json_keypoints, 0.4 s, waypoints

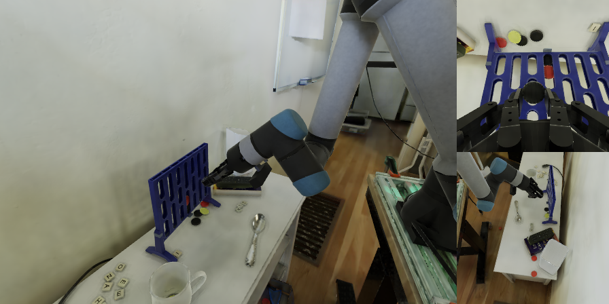R 566 44 183, 73 -5 -68, 7 100 0, 29. Camera 323 548 525, 32 -85 -42, -93 -36 1
{"arm": {"points": [478.6, 50.4, 264.9, 564.3, 19.6, 182.9, 567.8, 68.8, 183.0]}}

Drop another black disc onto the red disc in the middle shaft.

{"arm": {"points": [464.1, 77.0, 281.3, 577.0, 60.1, 242.9, 578.2, 80.0, 243.0]}}
